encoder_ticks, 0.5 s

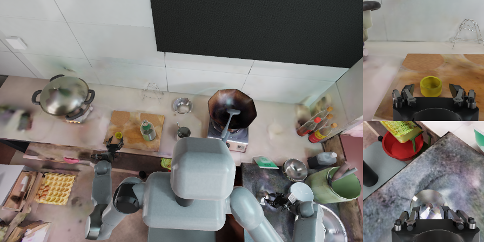R joints 37 -53 -94 101 13 3 -62, 84 -527 52, 30 30 -91, 71 -71 0, 41. L joints 87 -57 -49 -86 -30 2 17, 449 498 42, 93 0 -37, 0 -100 0, 74. Camera -96 8 1368, 47 2 -88, 5 -100 0
2472,1439,975,3193,2194,2085,1348,41,3036,1404,1493,1066,1707,2073,2239,74

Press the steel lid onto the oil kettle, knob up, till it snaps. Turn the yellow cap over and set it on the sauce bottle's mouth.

2484,1444,957,3186,2188,2085,1358,40,3011,1404,1507,1089,1712,2070,2237,74
